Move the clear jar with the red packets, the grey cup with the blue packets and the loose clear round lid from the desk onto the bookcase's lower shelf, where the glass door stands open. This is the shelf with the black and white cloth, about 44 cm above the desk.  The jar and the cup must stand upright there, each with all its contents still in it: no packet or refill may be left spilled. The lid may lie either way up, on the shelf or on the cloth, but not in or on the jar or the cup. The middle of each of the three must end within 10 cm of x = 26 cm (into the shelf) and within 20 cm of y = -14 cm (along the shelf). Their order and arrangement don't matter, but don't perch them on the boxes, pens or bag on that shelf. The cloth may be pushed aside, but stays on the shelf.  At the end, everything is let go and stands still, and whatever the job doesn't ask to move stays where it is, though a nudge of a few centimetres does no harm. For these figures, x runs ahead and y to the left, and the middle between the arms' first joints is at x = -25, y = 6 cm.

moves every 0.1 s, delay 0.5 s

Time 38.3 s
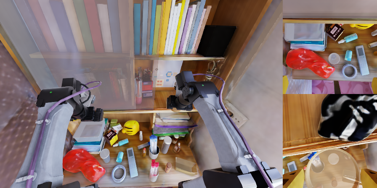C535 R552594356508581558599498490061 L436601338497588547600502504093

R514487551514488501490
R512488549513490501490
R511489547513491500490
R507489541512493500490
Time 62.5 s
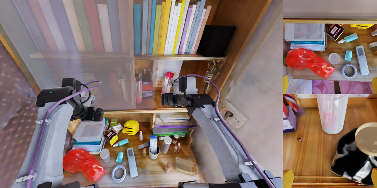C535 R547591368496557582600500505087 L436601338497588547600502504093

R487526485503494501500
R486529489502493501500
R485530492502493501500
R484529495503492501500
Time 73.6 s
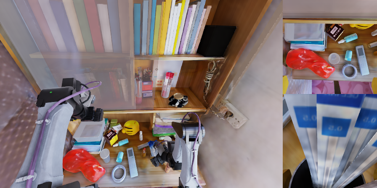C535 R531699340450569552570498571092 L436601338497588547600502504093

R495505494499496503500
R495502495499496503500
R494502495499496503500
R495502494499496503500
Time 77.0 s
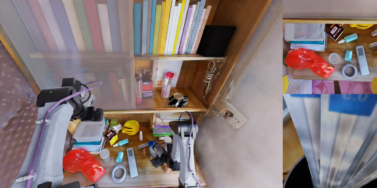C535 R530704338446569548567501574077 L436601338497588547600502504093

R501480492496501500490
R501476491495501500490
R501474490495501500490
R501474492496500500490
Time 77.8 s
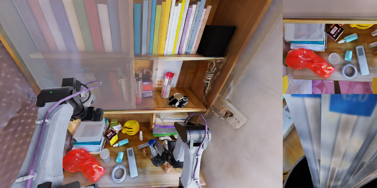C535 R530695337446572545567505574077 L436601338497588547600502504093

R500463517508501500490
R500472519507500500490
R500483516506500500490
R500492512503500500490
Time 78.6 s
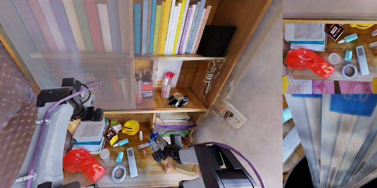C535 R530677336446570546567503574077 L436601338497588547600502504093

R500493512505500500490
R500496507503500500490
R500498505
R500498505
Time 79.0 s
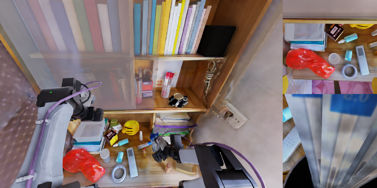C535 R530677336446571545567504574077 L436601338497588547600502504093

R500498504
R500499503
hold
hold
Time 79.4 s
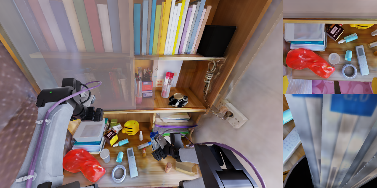C535 R530676338446570547567502574077 L436601338497588547600502504093

hold
hold
R501496490495501500490
R502492481489501500490
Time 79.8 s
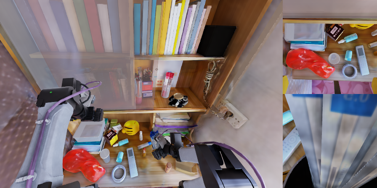C535 R530675339446569548567501574077 L436601338497588547600502504093

R504475477487502500490
R507462475487503500490
R510450475489504500490
R512446473489505500490
R512445472488506500490
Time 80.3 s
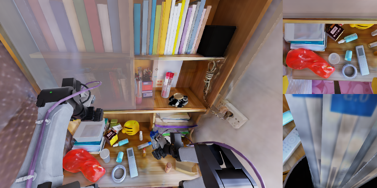C535 R530674339446569548567502574077 L436601338497588547600502504093

R512445473489507501490
R514445479490508501490
R515445484491509501490
R516444491491510501490
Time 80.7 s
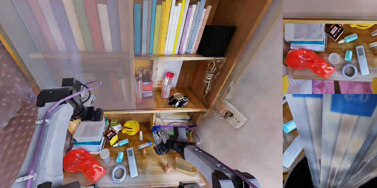C535 R532657339448569550570501572077 L436601338497588547600502504093

R515444497491510501490
R515449502490511501490
R514454505490511501490
R515459505490511501490
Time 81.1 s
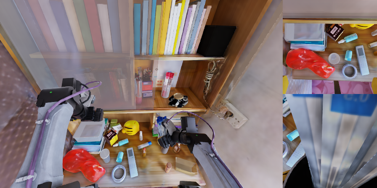C535 R537632339452568555576500565077 L436601338497588547600502504093

R515460505490510501490
R518462506491510501490
R519462507492510501490
R516467512494510501490
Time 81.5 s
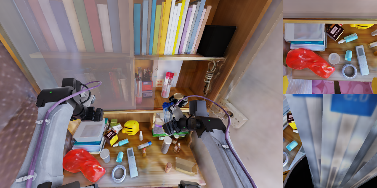C535 R541611343457567560581499559077 L436601338497588547600502504093

R512471517495509500490
R503483522494507500490
R495492526493506501490
R487501527494504501490
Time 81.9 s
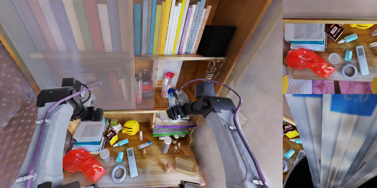C535 R546593351462567564586499552077 L436601338497588547600502504093

R480505528494502501490
R480506526496502500490
R481505527497502500490
R482506525498502499490
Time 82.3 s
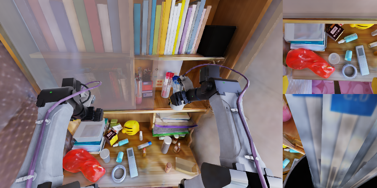C535 R551581361468566568590498545077 L436601338497588547600502504093

R483504526500501499490
R485505524
R487505524503501499490
R489506522504501499490
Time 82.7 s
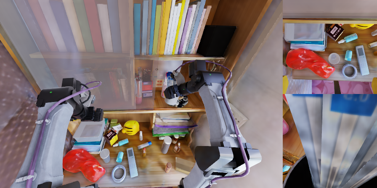C535 R544582372467568565589501545077 L436601338497588547600502504093

R490507520504501499490
R492512516503501499490
R494518512
R496519508
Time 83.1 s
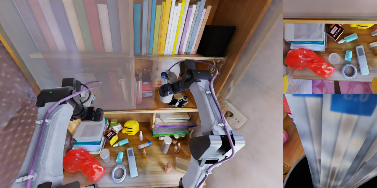C535 R538585380466570563589502546077 L436601338497588547600502504093

R498512504
R498506502
R497504499502501499490
R498502496
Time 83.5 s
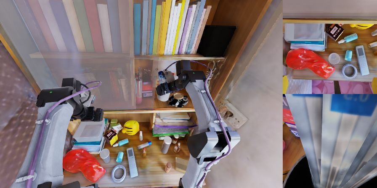C535 R536586384466568565589500546077 L436601338497588547600502504093

R498499494502501499490
R498498493
R498496491
R498496491
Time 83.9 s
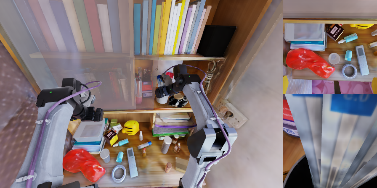C535 R536593386466570563589502546077 L436601338497588547600502504093

R498496491
R498496491
R498496491
R498496491
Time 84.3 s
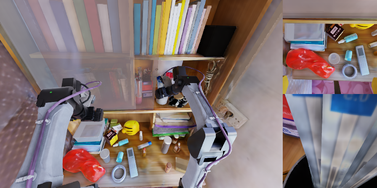C535 R536595387466570563589501546077 L436601338497588547600502504093

R498496492
R499496495
R501497498
R501499499
hold
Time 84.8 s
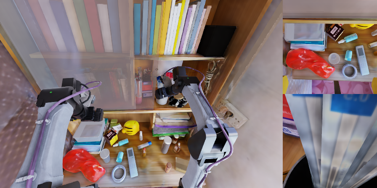C535 R536595386467569564589501546077 L436601338497588547600502504093

hold
hold
hold
hold
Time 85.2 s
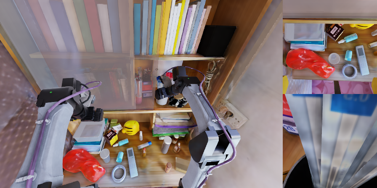C535 R535594385467569564589500545077 L436601338497588547600502504093

R500499500500499500514
R500499500500499500513
R500499500500499500510
R500503500
R500506500497500500500
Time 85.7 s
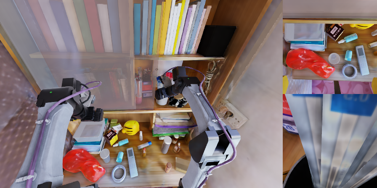C535 R535594385468569564589500545077 L436601338497588547600502504093

R500507500497500500500
R500506500497500500500
R500507500497500500500
R504502489496499501500
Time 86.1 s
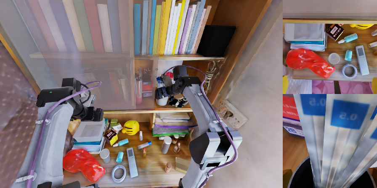C535 R535592385467568566589499545088 L436601338497588547600502504093

R508498477495497501500
R512490465497497502500
R517479457500497502500
R519471451504497503500
R518473450504497503500
R516485458501498503500
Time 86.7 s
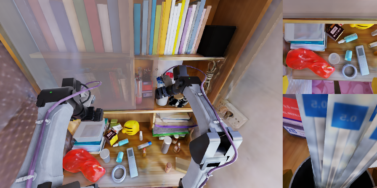C535 R535592384467568565589500545088 L436601338497588547600502504093

R515494468499499502500
R509506480496499502500
R504511488495499501500
R499513491495498501500
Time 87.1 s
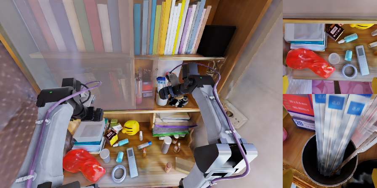C535 R541583374466564569589499545088 L436601338497588547600502504093

R499513492495498501500
R499512493496498501500
R499511493496498501500
R500509494497499501500
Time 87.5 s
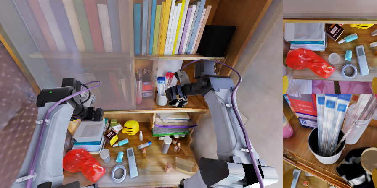C535 R546576366466560572590498544088 L436601338497588547600502504093

R500504495
R500501497
hold
hold
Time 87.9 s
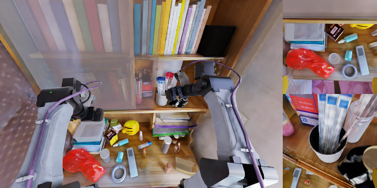C535 R546578366464561571589499545088 L436601338497588547600502504093

hold
hold
hold
hold
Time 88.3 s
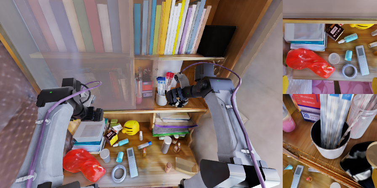C535 R546580364464562569589501546088 L436601338497588547600502504093

hold
hold
hold
hold
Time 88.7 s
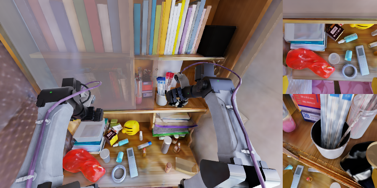C535 R546579364463562569589501546088 L436601338497588547600502504093

hold
hold
hold
hold
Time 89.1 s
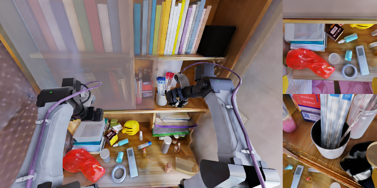C535 R546579364463562569589501546088 L436601338497588547600502504093

done
